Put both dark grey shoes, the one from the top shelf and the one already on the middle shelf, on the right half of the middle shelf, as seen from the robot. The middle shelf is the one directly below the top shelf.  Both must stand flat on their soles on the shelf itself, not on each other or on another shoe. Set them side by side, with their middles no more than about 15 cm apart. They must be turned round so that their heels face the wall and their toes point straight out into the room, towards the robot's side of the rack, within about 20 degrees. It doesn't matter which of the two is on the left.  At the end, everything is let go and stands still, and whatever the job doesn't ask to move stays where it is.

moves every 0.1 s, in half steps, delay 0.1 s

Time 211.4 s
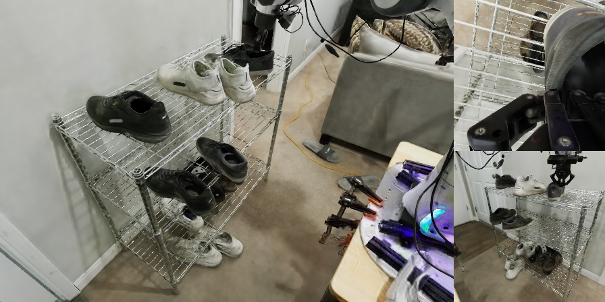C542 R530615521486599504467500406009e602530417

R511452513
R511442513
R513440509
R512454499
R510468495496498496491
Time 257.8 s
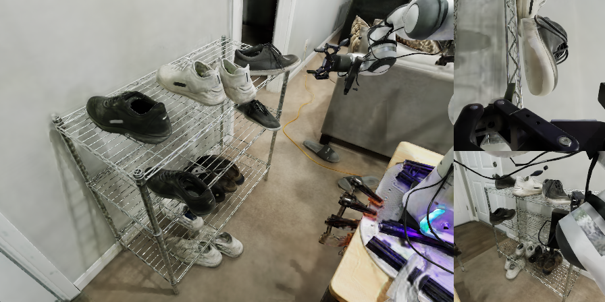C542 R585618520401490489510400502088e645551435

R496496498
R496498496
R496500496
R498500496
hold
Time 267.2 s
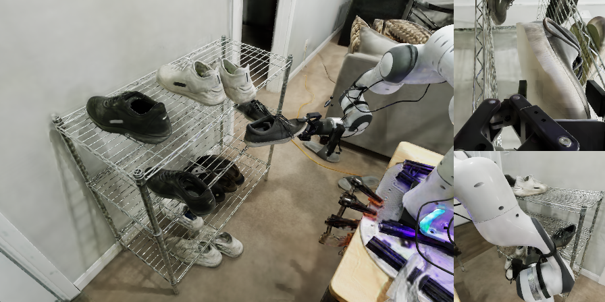C542 R570675478404483479517402505066e641583436

R396526519498574498490
R404518524498574498490
R411514529496572496490
R421510537496572496490
R426510544496570496490
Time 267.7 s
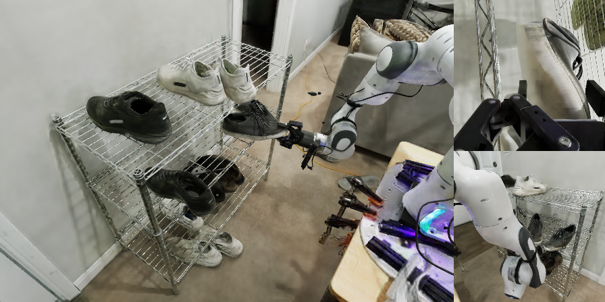C542 R551683485405481523519402497066e637583436

R438514543496564496490
R447522538494556496490
R466532525494540496490
R479540514496526496490e475532490
R489540509496516496490e471528492
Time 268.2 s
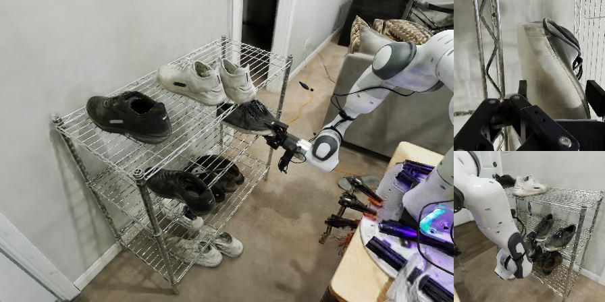C542 R540685492418481554517402491066e634586435

R490536505498508498490
R488522499
R490512497
R492506497
R494502496
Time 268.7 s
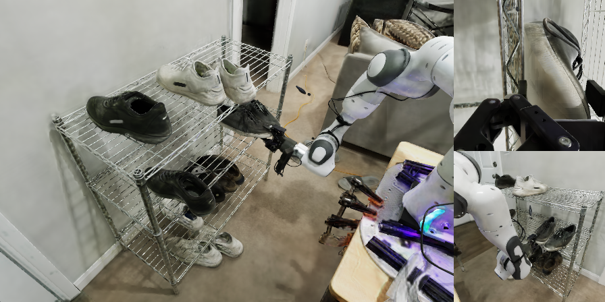C542 R539690494420482557515402491066e631591434

R495502494
R493502493
R493502491
R495500492
R499500494
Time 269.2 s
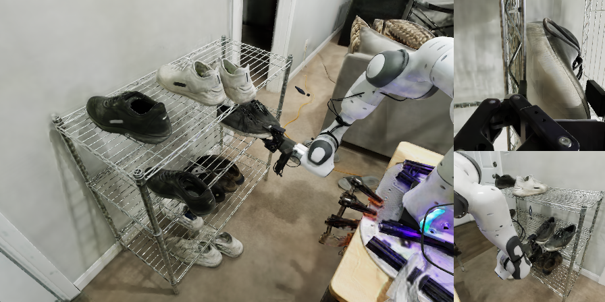C542 R538691494420482558515402491066e630591433

R502498496
R504498498
R504498500498502500522
R504496500498500500522
R502496500498500500522
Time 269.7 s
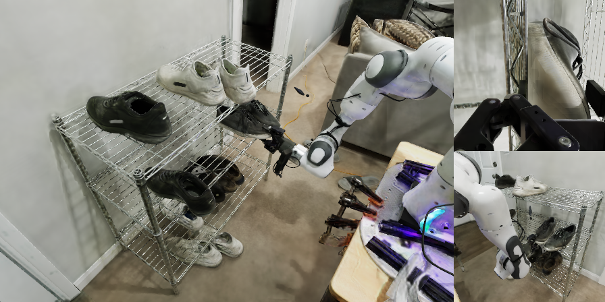C542 R538691493420482558516402491069e630591433

R502500500498500498515
R502504498496500496506
R502506498
R502508500
R502508502
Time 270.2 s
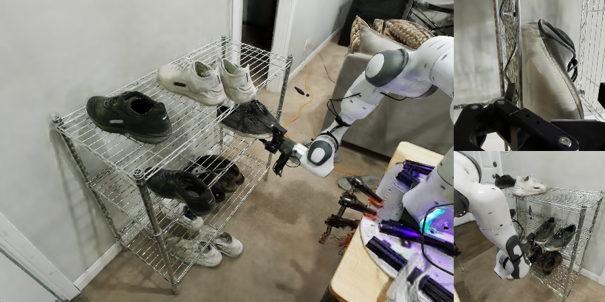C542 R538690493421481558516402491088e630590433

R502508502
R500504502
hold
hold
R504500494
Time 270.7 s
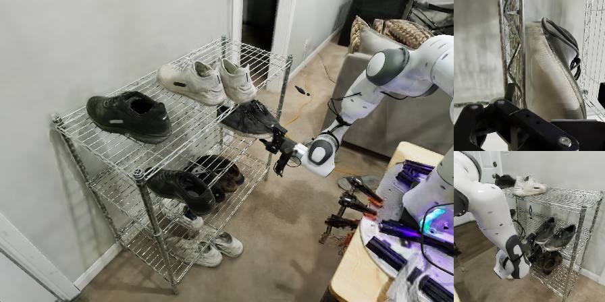C542 R539691493420483558515401492088e631590434

R513500487
R537500471
R558498457
R575492444504498498500e519468510
R582482437504494496500e521456512
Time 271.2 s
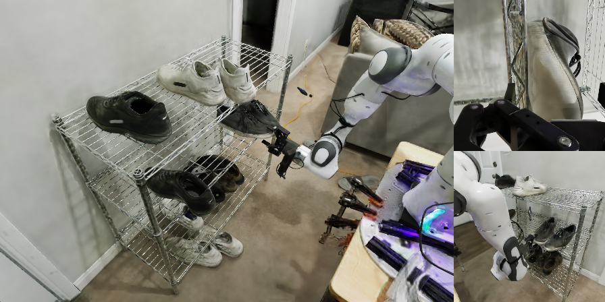C542 R543692490421485559514401495088e633588434

R577466438501488490500
R571448444498482482500
R564426451494474473500
R560412457489468467500
R547418462489468467500
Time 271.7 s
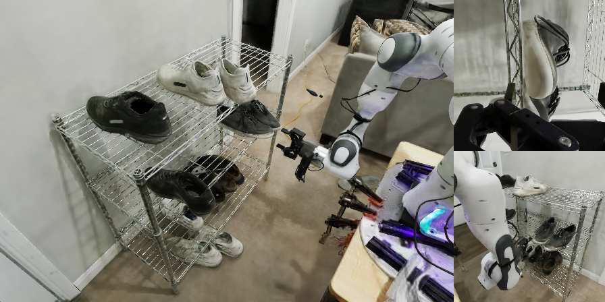C542 R558689482417495556505400499088e637575436

R537424467488472473500
R518446471491478483500
R504468472495484492500
R492488475496488498500
R488498479498490500500
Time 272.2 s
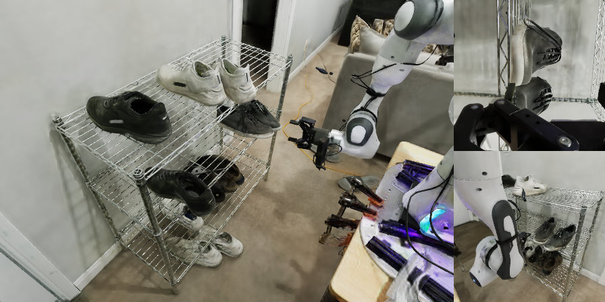C542 R565679479413511547490401504088e638553436

R485502485500490502500
R487502493500490502500
R488500497500492502500
R492498503502494502500
R496498506
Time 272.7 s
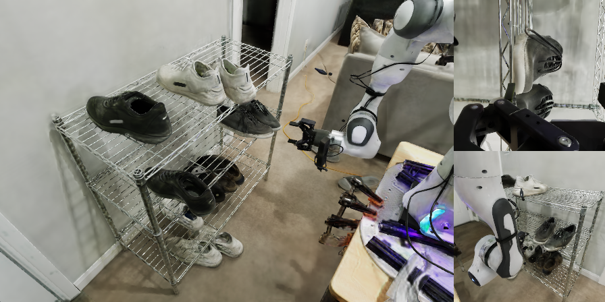C542 R564679477411512544490401505088e637553436

R498498506
hold
hold
hold
hold
hold
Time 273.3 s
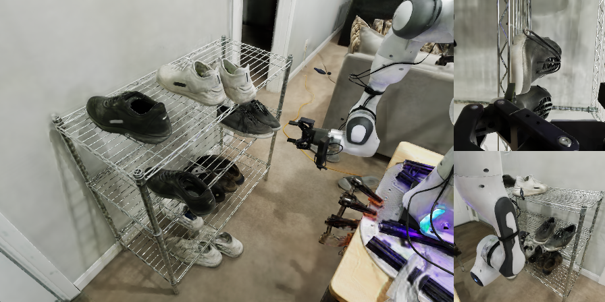C542 R564678478410511543490401504088e636553436

hold
R500504498
hold
hold
hold
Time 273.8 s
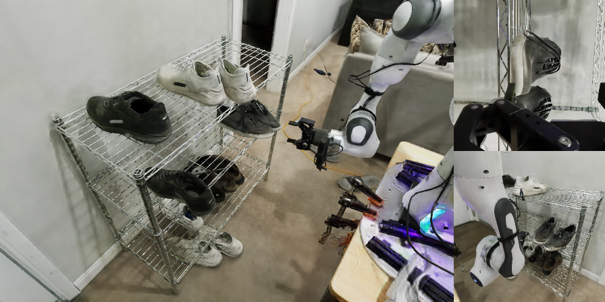C542 R564679477410510543491401504088e636553436

hold
hold
hold
hold
hold
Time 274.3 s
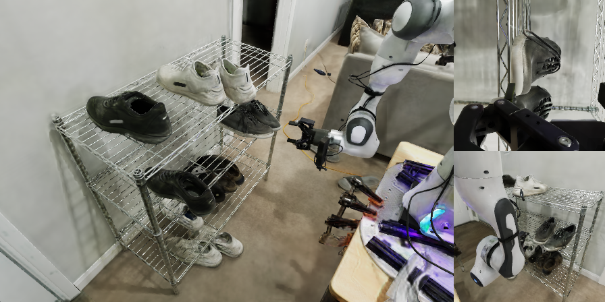C542 R564679477410510543491401504088e636553436

hold
hold
hold
hold
hold
